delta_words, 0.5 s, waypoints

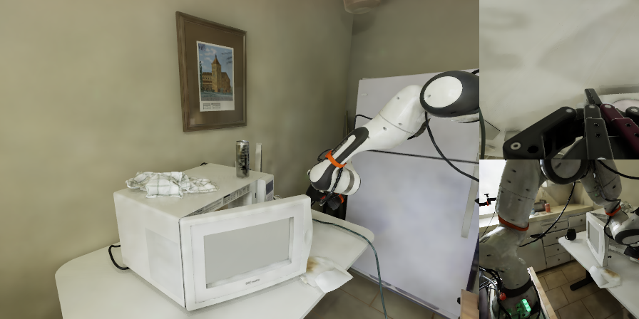R 273 484 962, -33 90 27, -60 2 -80, 0. Camera 608, 0 23 97, 100 1 0

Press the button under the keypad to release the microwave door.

R left 1 away 2 tipaway 0 open 1
